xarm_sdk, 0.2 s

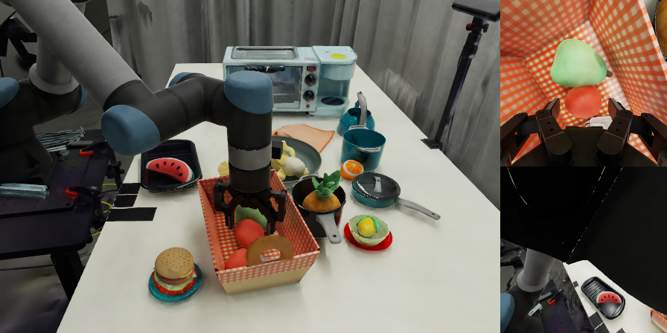R 554 -399 60, 0 0 -100, 90 -44 0, 70. Camera 450 -928 542, 16 83 -54, 98 -19 0
arm.set_servo_cartesian([553.7, -399.0, 60.1, 179.7, 0.2, 63.8])
arm.set_gripper_position(696)

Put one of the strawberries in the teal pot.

arm.set_servo_cartesian([552.9, -398.9, 56.2, 180.1, -0.3, 63.8])
arm.set_gripper_position(296)
